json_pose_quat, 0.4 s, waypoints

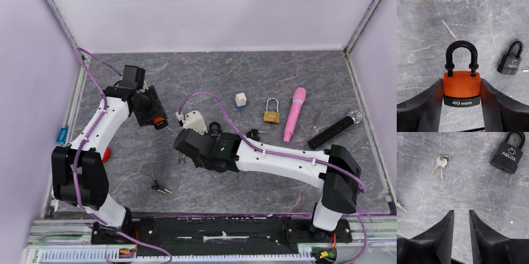R 213 59 150, 61 26 -75, 45 -89 6, 19. L 350 197 133, 42 -21 -88, 28 -90 35, 42. Camera -160 37 979, 47 3 -88, 0 -100 -3
{"right": {"position": [0.213, 0.059, 0.150], "rotation": [0.055, -0.908, -0.225, -0.349], "gripper": 0.019}, "left": {"position": [0.350, 0.197, 0.133], "rotation": [0.147, 0.955, 0.174, 0.192], "gripper": 0.042}}

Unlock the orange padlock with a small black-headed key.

{"right": {"position": [0.250, -0.049, 0.132], "rotation": [0.078, -0.909, -0.304, -0.273], "gripper": 0.018}, "left": {"position": [0.277, 0.205, 0.071], "rotation": [0.005, 0.994, 0.016, 0.108], "gripper": 0.030}}
